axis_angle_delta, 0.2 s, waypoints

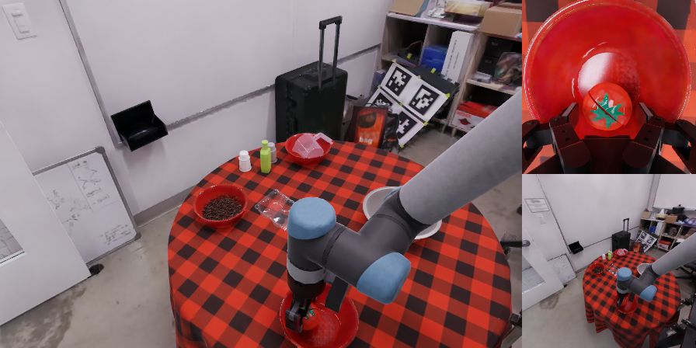R 510 209 40, 0 0 -100, -34 94 0, 68. Camera 266 503 712, 61 -49 -62, -65 -76 -4

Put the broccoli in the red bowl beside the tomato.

position: 0.1 0.0 1.2; gripper: 6.8
